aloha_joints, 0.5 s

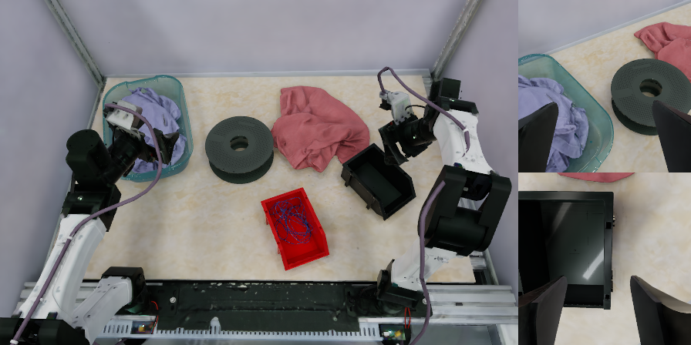R joints -15 96 78 -55 -23 -48, 352 -353 127, 37 32 -87, 59 -81 -4, 60. L joints -1 50 39 5 24 6, 333 230 281, 90 -42 -9, -43 -90 -6, 88. Camera -166 -35 942, 49 4 -87, 1 -100 -4
[-0.021, 0.877, 0.687, 0.090, 0.413, 0.096, 1.00, -0.258, 1.674, 1.362, -0.956, -0.408, -0.830, 0.69]

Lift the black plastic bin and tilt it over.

[-0.021, 0.877, 0.687, 0.090, 0.413, 0.096, 1.00, -0.219, 1.786, 1.390, -0.935, -0.328, -0.810, 0.69]
